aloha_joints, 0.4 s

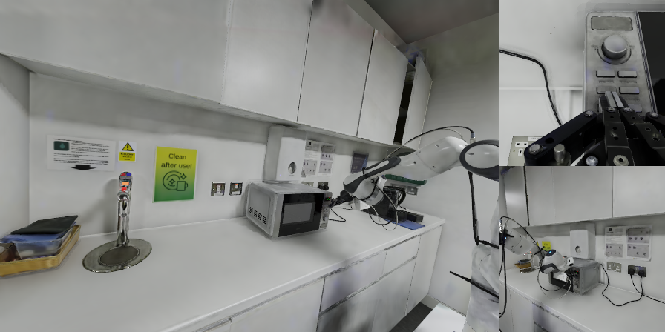R joints 21 -2 -26 -135 40 177 -43, 640 -101 170, 70 -3 -71, 3 100 -1, 0. Camera -21 912 461, 85 -51 -9, -50 -86 11
[0.365, -0.034, -0.452, -2.350, 0.691, 3.081, -0.744, 0.00]

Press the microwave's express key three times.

[0.368, -0.006, -0.454, -2.317, 0.729, 3.066, -0.768, 0.00]
